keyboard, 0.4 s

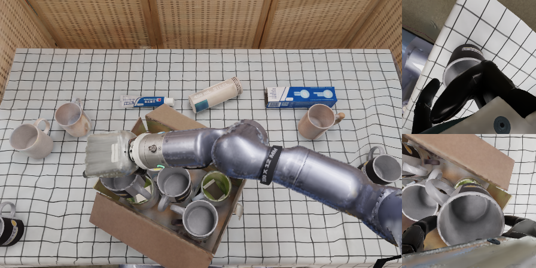R -162 580 145, 0 100 -8, -100 -1 -2, 78, tips -4 81 133, -11 146 143, -22 76 95, -35 84 77, -53 81 72. L -541 757 42, 6 100 5, -52 -1 86, 90, tips -1 71 136, 9 150 139, 20 79 90, 36 82 80, 49 81 62. Camera 864, 1 93 37, 100 -1 0

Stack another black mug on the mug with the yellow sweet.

R> f64 s1 x45 L> f15 x42 thumb 0 5 -3 index 1 -5 1
